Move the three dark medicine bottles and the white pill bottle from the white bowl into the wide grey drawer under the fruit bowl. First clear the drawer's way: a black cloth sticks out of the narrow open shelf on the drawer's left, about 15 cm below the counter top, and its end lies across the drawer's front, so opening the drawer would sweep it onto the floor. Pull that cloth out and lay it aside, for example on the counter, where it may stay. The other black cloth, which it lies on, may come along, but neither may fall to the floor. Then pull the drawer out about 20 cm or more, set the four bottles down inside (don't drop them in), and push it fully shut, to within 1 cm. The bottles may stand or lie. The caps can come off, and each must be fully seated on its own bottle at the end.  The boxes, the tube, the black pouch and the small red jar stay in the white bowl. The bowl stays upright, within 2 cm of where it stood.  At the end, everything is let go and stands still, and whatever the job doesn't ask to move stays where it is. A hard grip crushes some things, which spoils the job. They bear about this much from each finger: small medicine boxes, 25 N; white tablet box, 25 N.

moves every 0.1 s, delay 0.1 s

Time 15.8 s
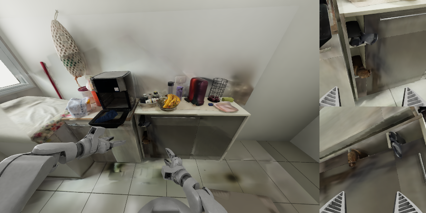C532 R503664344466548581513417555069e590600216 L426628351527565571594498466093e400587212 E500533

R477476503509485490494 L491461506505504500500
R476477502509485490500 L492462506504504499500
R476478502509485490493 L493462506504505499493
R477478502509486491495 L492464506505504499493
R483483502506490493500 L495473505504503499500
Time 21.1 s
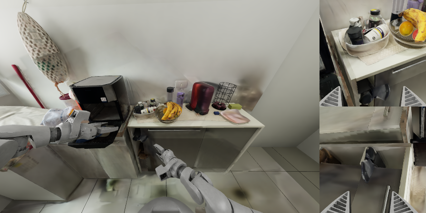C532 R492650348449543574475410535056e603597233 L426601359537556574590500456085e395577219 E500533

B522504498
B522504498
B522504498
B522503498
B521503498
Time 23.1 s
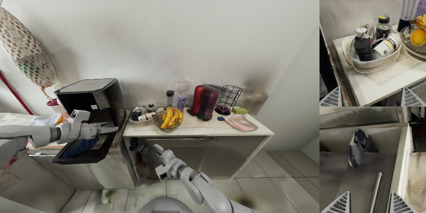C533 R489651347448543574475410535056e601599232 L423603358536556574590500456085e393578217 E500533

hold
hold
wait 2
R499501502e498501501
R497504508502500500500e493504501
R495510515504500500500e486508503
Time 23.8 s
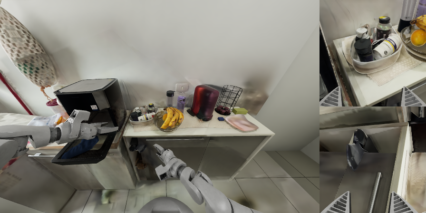C533 R488651347448543574475410535056e600599232 L423603357536556574590500456085e393578217 E500533

R493515522505501500500e479512504
R490518527505501500500e472514506
R486522528505501500500e467515507
R482525526505500500500e463514508
R479527523504499501500e460513508
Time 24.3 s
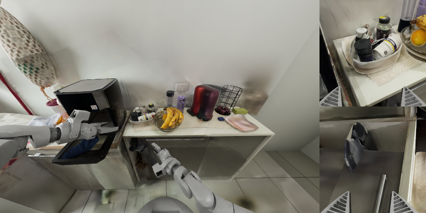C533 R483661357448536577476407528056e588605234 L423603357536556574590500456085e393578217 E500533

R476528518503499502500e458511508
R473529511502499502500e458508508
R471527507501498503500e459505509
R472524503500498503500e462503509
R473522498499498503500e466501507
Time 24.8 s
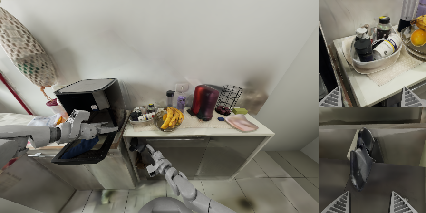C533 R470675363444531577479405523056e569609238 L423603357536556574590500456085e393578217 E500533

R476517497499498502500e471500506
R481513497499498502500e479499505
R489507498e487499503
R497503500e495500501
hold
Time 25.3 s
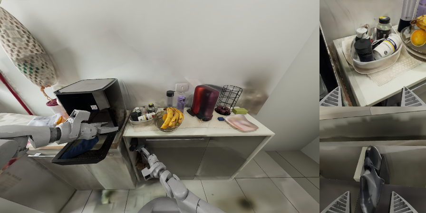C533 R460681361441530575482405524056e557609241 L423603357536556574590500456085e393578217 E500533

R501501501
R502501502
R502501502
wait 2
R498502505
R495504510
R492504512
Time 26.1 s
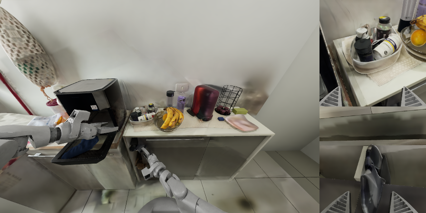C533 R460682363441530575481405524056e556609242 L423603357536556574590500456085e393578217 E500533

R490503512
R492502509
R492503508
R492504509
R490504511
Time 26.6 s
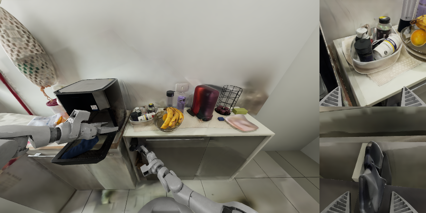C533 R457684368441530575481405523056e550607248 L423603357536556574590500456085e393578217 E500533

R489504511
R491502508
R494500503499500500460
R497500499499500500460
R499501498499500500465
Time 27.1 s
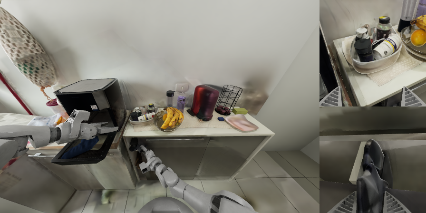C533 R454685372441530575481405523026e544605254 L423603357536556574590500456085e393578217 E500533

R499502498500500500483
R500504498499500500488
R501504498499500500489
R500503498499500500489
R500503498
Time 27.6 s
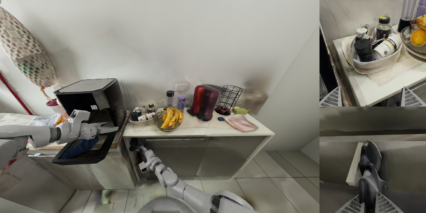C533 R454685373441529575482404523011e545605253 L423603357536556574590500456085e393578217 E500533

R500494496
R500484494
R502471481
R502464470498500500490
R502465458497500500492
R502469451496500500494
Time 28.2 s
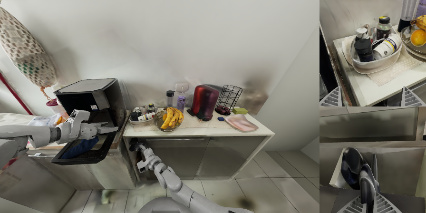C533 R454671366441531575482405525006e555609242 L423603357536556574590500456085e393578217 E500533

R501469448496500500495
R501466449497500500495
R501466450497500501495
R501467450496500501495
R501467450496500500495
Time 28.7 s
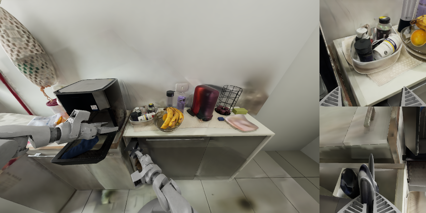C533 R454654341441536573481407531006e567608222 L423603357536556574590500456085e393578217 E500533

R501466451496500500495
R506465458498499502495
R511465465500498503495
R526467483505494504495
R538467499509490506495
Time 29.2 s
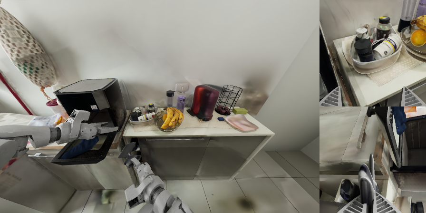C533 R457637321438536570483407533006e579602210 L423603357536556574590500456085e393578217 E500533

R546468508512489506495
R545468507512488506495
R545468508512487506495
R544468508513487506495
R534478505510490504495
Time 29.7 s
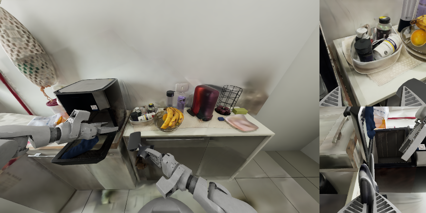C533 R479619326422513562493401512006e610589219 L423603357536556574590500456085e393578217 E500533

R525489503506493502495
R512493502503496501495
R504498501
R500497500
R500497501
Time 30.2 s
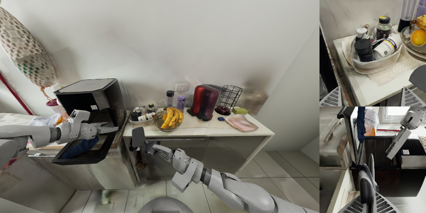C533 R488615326417507555495400504006e620580226 L423603357536556574590500456085e393578217 E500533

R500497501
R500496501
R500497501
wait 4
R500498502e499502499
R499491507501501501495e495505497
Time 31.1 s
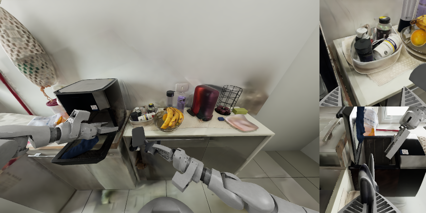C533 R488614327417506555495400503006e620581226 L423603357536556574590500456085e393578217 E500533

R499485512501503503495e491510493
R502478518501504504495e486514490
R507473523501505505495e481517486
R514470527501506506495e477519483
R524471531500508506495e474519480
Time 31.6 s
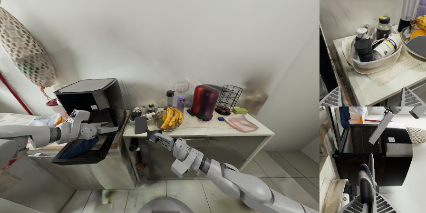C533 R491601338421498561501400498006e614586222 L423603357536556574590500456085e393578217 E500533

R537476533500511505495e472517477
R551481532499513503495e470515474
R563489530498514502495e469512472
R572497524497515501495e469509471
R580506516495516500495e469505470
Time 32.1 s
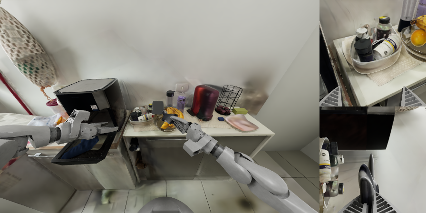C533 R521587358438493578505400495006e599594210 L423603357536556574590500456085e393578217 E500533

R585514507494516499495e471502470
R584520499493515498495e473499471
R579525492492515497495e475497474
R571526486493513497495e478495476
R559524483493511497495e482495480
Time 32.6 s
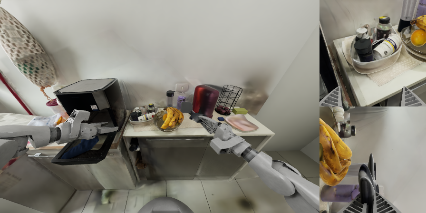C533 R560592360459502591500400502006e588595199 L423603357536556574590500456085e393578217 E500533

R543521484494508498495e486495484
R525513488496505499495e491497490
R509508494e496498495
R501505498
R499503499
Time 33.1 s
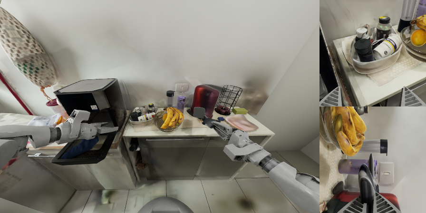C533 R576598355469509595497400508006e583593194 L423603357536556574590500456085e393578217 E500533

R499502499
R499502499
R499503499
R500502499
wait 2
R500503502e502502503
R499511508500498500495e504506512
R498521517500495500495e507512524
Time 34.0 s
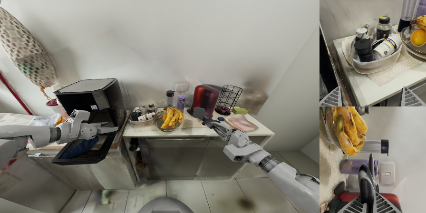C533 R576600355469510595498400509006e583594195 L423603357536556574590500456085e393578217 E500533

R497527525500494499495e510517537
R496532531500493498495e512518545
R496534535500491498495e514517552
R497533538499491498495e516514558
R499530537499491498495e515509558
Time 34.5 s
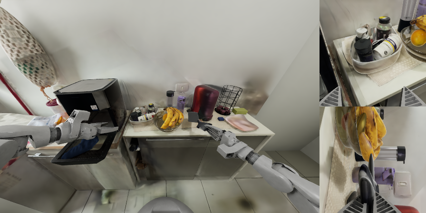C533 R574617368458512590495401511006e588600213 L423603357536556574590500456085e393578217 E500533

R501525534498492498495e514504556
R504520531498493498495e513500551
R505514526498494498495e511498544
R506509519499496499495e509496534
R504503512e505497521
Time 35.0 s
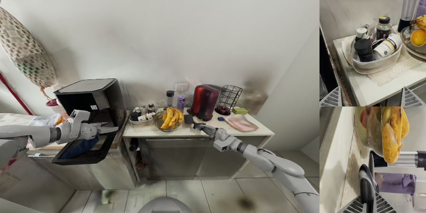C533 R575630381448518583491402515006e594602237 L423603357536556574590500456085e393578217 E500533

R502501505e503498510
hold
hold
hold
hold
R499506501
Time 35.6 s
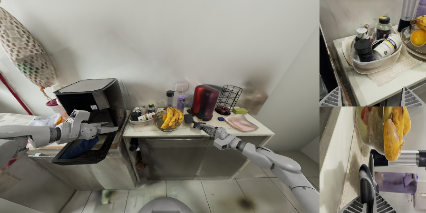C533 R576631383447517583491402515006e595602241 L423603357536556574590500456085e393578217 E500533

R499512501
R499514501
R499513501
R500511501
R500508501499500500523
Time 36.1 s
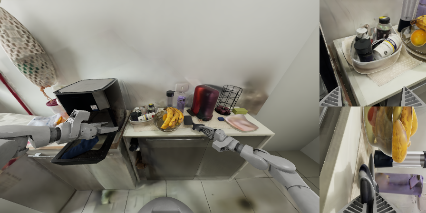C533 R575636384446517583491401514005e595602242 L423603357536556574590500456085e393578217 E500533

R501505500499500499523
R500503500499500499516
hold
hold
hold
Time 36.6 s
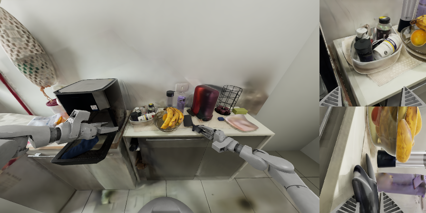C533 R575638384446518582490402515026e595602243 L423603357536556574590500456085e393578217 E500533

hold
R504499495
R507498490
R509497487
R508497486
R508498487
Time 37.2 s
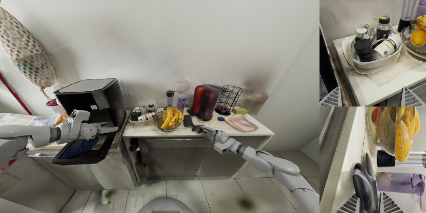C533 R577637380447518582490402515026e596601240 L423603357536556574590500456085e393578217 E500533

R508498487
R508497488
R507497489
R504498493
R510486485
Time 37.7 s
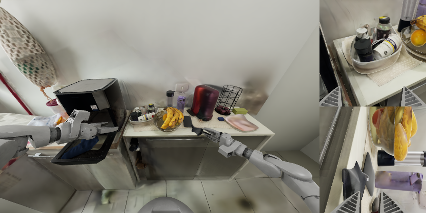C533 R580636375446519582490402516026e598600236 L423603357536556574590500456085e393578217 E500533

R516473475
R509486480
R501501491
R501502498
hold
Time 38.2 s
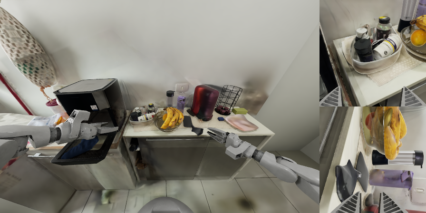C533 R584629369446518582490402515026e600599230 L423603357536556574590500456085e393578217 E500533

hold
R497510498499501500500e495503497
R487533496497504500500e479510488
R474557493495509499500e459517478
R464562491495512499500e444518471
R464553490496513499500e439514471
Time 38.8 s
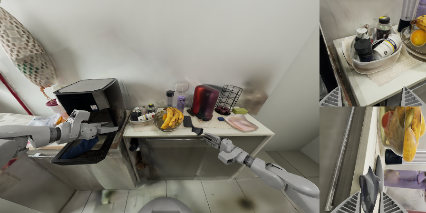C533 R578645368454523585489403520026e591602225 L423603357536556574590500456085e393578217 E500533

R472536492498512499500e446507476
R483520495499509500500e463503484
R493507498500505500500e483500492
R498501499
hold
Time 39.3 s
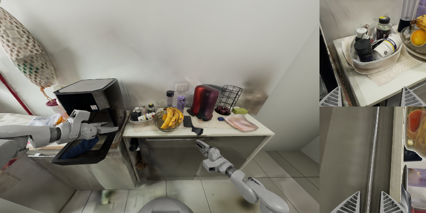C533 R568658365467526591491404525026e571606216 L423603357536556574590500456085e393578217 E500533

hold
hold
R497503505 L503500504500501501500
R494504511 L506500507499503501500
R495504514 L508500509499503501500
R495503515 L508499510499504502500
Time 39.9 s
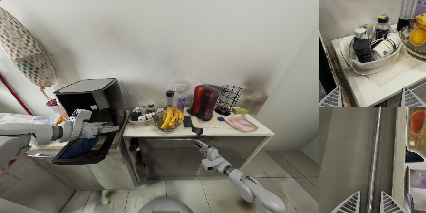C533 R567659367467527591491404525026e571606218 L424603359537557573589500454085e391577220 E500533

R495503515 L509500509499504502500e489487513
R495503515500500501500 L509499509499504502500
R495504515 L508500509499504502500
R496504513 L507499509499503501500
R498502508 L509498510499504501500
